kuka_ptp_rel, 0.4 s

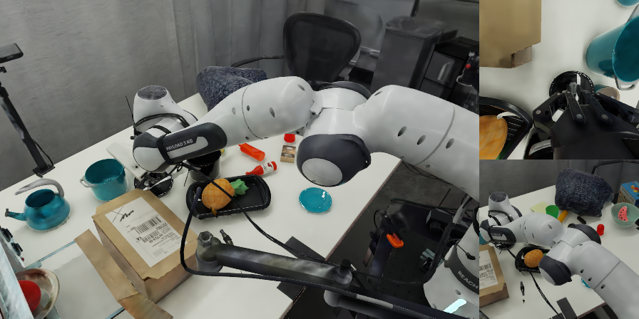R joints 21 73 -12 -48 13 135 98, 822 224 43, 25 5 -97, 97 5 25, 21. Camera 109 588 747, 52 -57 -64, -74 -67 0

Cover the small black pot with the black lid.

PTP_REL {A1 -0.49, A2 -0.89, A3 1.08, A4 -0.42, A5 -0.13, A6 -0.49, A7 -5.46}
GRIP(0.0)
